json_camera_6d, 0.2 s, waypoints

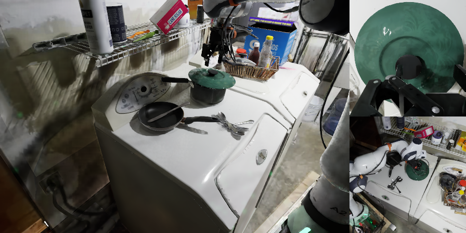R 182 -247 959, -5 81 59, -84 29 -47, 79. Camera 548, 2 -81 -58
{"arm": {"position": [0.182, -0.247, 0.959], "rotation": [0.547, 0.513, -0.662, -0.836, 0.290, -0.466], "gripper": 0.079}}

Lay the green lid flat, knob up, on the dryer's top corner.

{"arm": {"position": [0.191, -0.257, 0.971], "rotation": [0.561, 0.493, -0.665, -0.828, 0.314, -0.465], "gripper": 0.078}}
